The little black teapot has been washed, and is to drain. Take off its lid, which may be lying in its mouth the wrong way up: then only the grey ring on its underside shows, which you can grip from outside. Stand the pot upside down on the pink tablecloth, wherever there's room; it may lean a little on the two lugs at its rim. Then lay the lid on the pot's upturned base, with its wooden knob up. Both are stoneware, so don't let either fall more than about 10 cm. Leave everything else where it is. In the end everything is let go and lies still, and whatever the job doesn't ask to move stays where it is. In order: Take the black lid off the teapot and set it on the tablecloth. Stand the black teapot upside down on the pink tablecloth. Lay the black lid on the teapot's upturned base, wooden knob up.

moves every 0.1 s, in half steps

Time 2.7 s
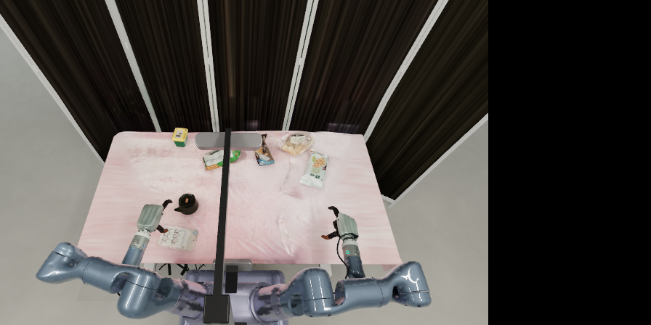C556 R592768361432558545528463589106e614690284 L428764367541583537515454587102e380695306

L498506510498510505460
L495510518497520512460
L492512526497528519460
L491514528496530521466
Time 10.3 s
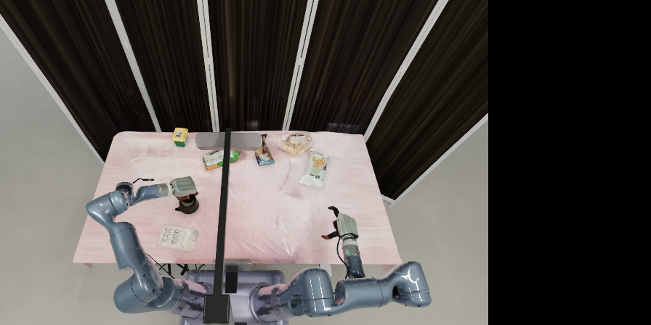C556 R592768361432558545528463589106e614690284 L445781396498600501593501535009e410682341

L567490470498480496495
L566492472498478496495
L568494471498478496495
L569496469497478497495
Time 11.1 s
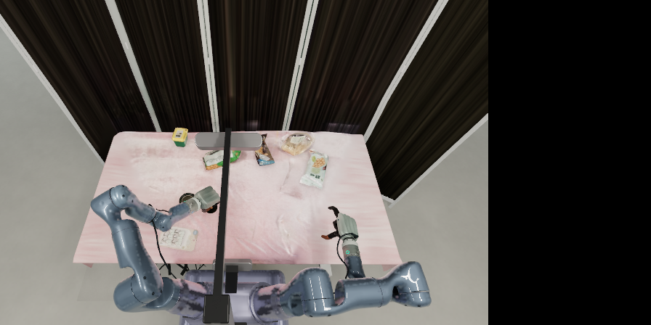C556 R592768361432558545528463589106e614690284 L471782385499600501580500560008e415679343

L540552482497488497495
L529558487497490499495
L518532496502494499495
L507528501
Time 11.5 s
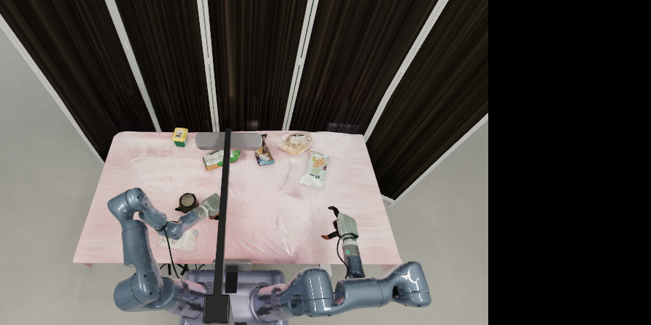C556 R592768361432558545528463589106e614690284 L476791381500600500577500563008e421689346

L499530507
L497532503
L500526504
L498520505
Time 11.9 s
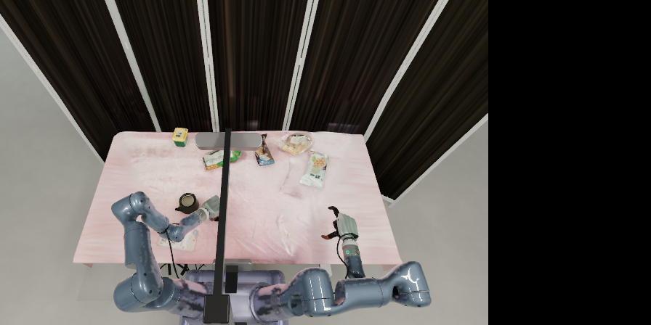C556 R592768361432558545528463589106e614690284 L476797382500600500577500563008e422694346

L498516505
L498514505
L497514503
L499512503
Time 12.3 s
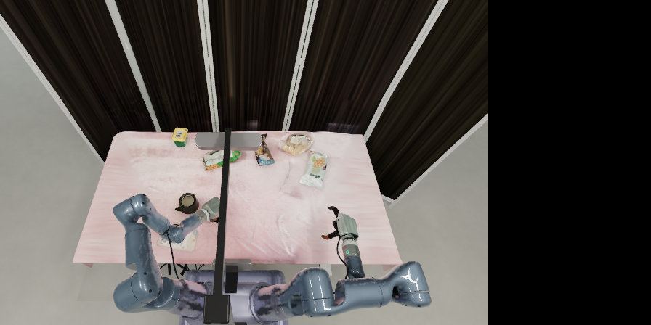C556 R592768361432558545528463589106e614690284 L476800382500600500577500563008e422697345

L498512505
L498508505
L497504503
L500500504
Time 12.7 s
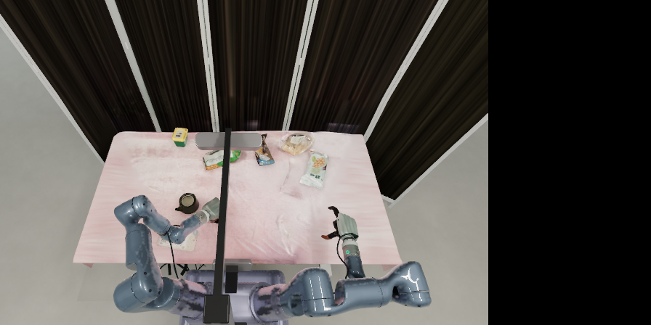C556 R592768361432558545528463589106e614690284 L476802382500600500577500563008e422699345

L498500505
L498498505
L498498505
L500498504
L500498504
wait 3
L501496502500500500540
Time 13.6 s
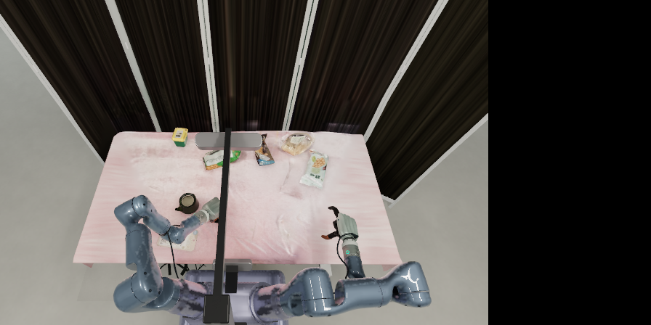C556 R592768361432558545528463589106e614690284 L476802382500600500577500564013e422698345

L500494500500500500540
L497462499500498500540
L497430497498496501540
L478436501500482500540
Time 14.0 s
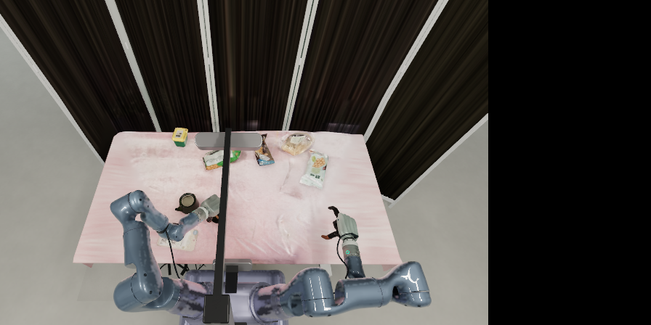C556 R592768361432558545528463589106e614690284 L475793382500600500574500567072e421692346

L462460498502470499534
L454482490500464500520
L456486491499464498508
L456488491497464499500
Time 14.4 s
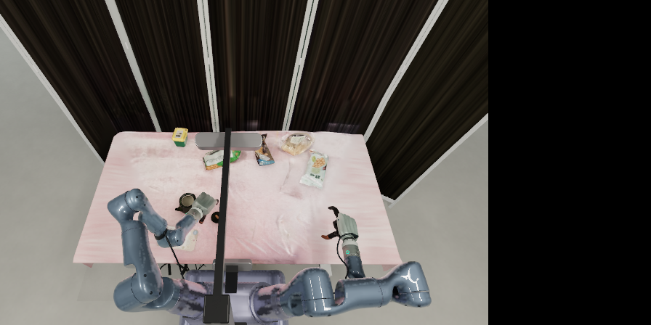C556 R592768361432558545528463589106e614690284 L467788382500600501558499582096e420689346

L456490491498464501500
L458490490500464500500
L457490488500464500500
L456490489498464501500
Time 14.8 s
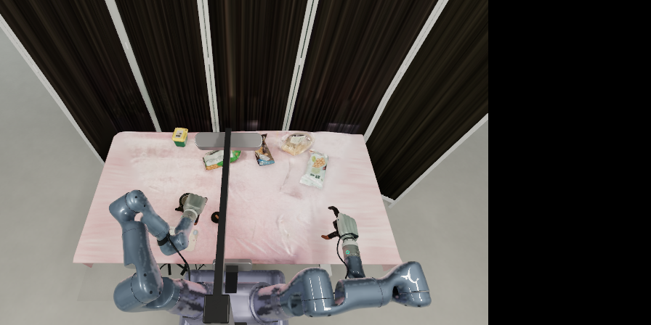C556 R592768361432558545528463589106e614690284 L456786380500600501530500595096e420691346

L456490491498464501500
L477494493500480500500
L481496493499484498500
L477496493499478498500
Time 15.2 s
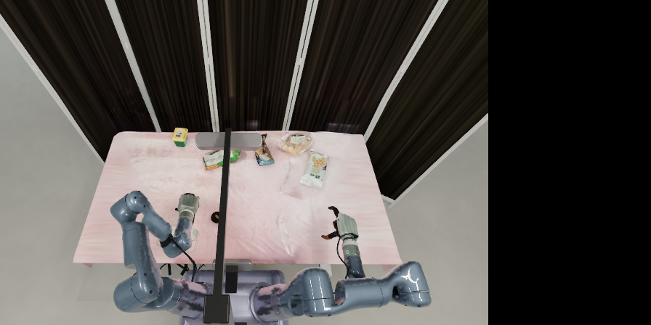C556 R592768361432558545528463589106e614690284 L449784380500600501513499599097e420693345

L473494494498478501500
L489498494498488501500
L489498496500490500500
L488498497499490498500
